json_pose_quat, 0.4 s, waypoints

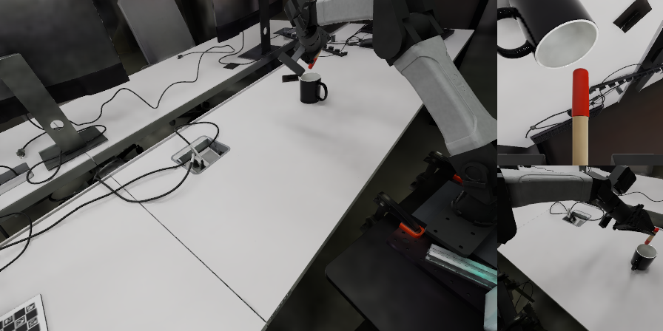R 592 -234 233, 44 -65 -62, 88 17 45, 10. Camera -26 458 527, 66 -34 -67, -57 -81 -14
{"arm": {"position": [0.592, -0.234, 0.233], "rotation": [0.430, 0.640, 0.632, -0.081], "gripper": 0.010}}

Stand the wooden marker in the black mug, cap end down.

{"arm": {"position": [0.599, -0.252, 0.220], "rotation": [0.422, 0.626, 0.646, -0.113], "gripper": 0.000}}
